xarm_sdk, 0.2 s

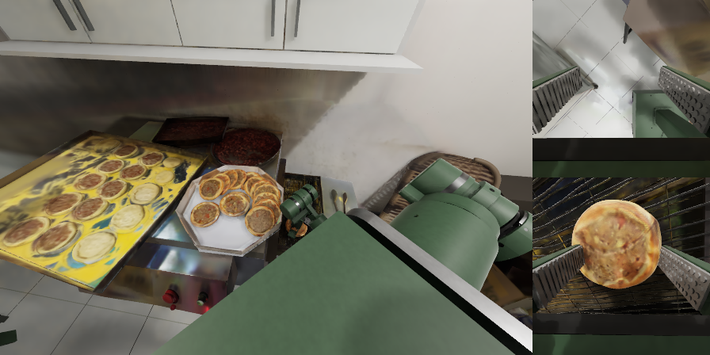R 371 -411 12, 15 -12 -98, -43 89 -18, 83. L 446 430 268, 30 -2 -95, -1 -100 2, 85. Base. Head -36 45. Camera 99 -35 792, 57 -42 -71, -59 -81 0
right.set_servo_cartesian([371.4, -411.4, 11.6, -169.8, 4.7, -153.3])
right.set_gripper_position(831)
left.set_servo_cartesian([445.7, 430.2, 268.2, 178.8, -17.6, 0.1])
left.set_gripper_position(850)
base.move(0.0, 0.0, 0.0)
head.move(-35.9, 44.9)

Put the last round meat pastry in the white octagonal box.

right.set_servo_cartesian([382.1, -432.7, 11.6, -169.7, 4.7, -153.4])
right.set_gripper_position(849)
left.set_servo_cartesian([445.8, 430.1, 268.2, 178.7, -17.6, 0.1])
